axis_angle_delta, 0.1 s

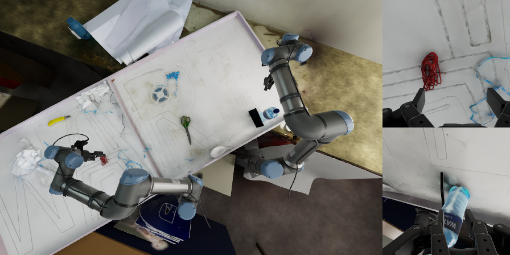R 500 -538 200, -56 29 -78, 0 -94 -34, 33. L 557 761 94, -28 -16 -95, -8 -98 19, 87. Camera 376 98 1149, 10 -4 -99, -41 -91 -1

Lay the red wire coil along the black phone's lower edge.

right position: 0.0 0.0 0.0; rotation: -0.92 -0.26 0.28 0.1; gripper: 3.3
left position: 0.1 1.1 -0.8; rotation: 0.80 0.31 -0.51 0.6; gripper: 8.8
